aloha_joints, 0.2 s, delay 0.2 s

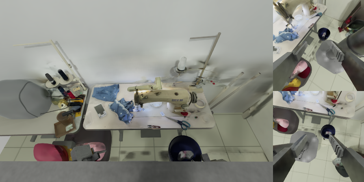R joints 59 -91 39 114 -41 -71 -143, 189 -269 332, 46 8 -88, 17 -99 0, 46. L joints -64 -54 165 -124 36 43 -28, 205 182 333, 35 -61 -71, -87 -50 0, 51. Torso joints 239. Base. Camera 80 -2 1045, 60 4 -80, 1 -100 -4
[-1.119, -0.951, 2.878, -2.169, 0.633, 0.744, -0.491, 0.65, 1.037, -1.595, 0.680, 1.987, -0.709, -1.248, -2.496, 0.59, 0.239, 0.000, 0.000, 0.000]

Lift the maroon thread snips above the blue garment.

[-1.119, -0.951, 2.878, -2.169, 0.633, 0.744, -0.491, 0.64, 1.037, -1.595, 0.680, 1.987, -0.709, -1.248, -2.496, 0.57, 0.239, 0.020, 0.001, 0.001]
